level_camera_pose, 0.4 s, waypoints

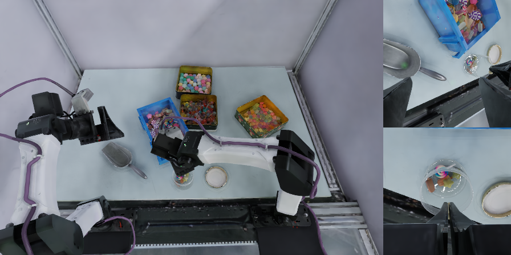R -27 757 294, -15 93 33, 89 -2 46, 1. L -262 634 367, 48 67 56, 85 -50 -13, 84. Camera 859, 0 85 53, 100 -1 0
R493689324485593533589498546001 L435659342548567556585450487084

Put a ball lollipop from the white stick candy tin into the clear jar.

R492699324483592534589500546000 L435659342548567556585449487084
